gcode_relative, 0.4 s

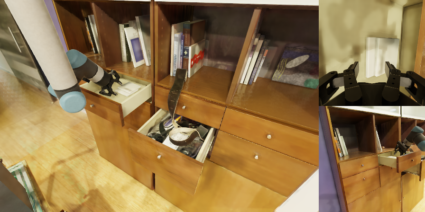R 601 74 302, 66 13 -74, 73 13 67, 50. Camera 205 -594 708, 61 55 -57, 68 -73 1

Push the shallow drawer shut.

G91 G1 X-37.3 Y-4.4 Z63.4 A3.1 B0.3 C-6.5 S49.6
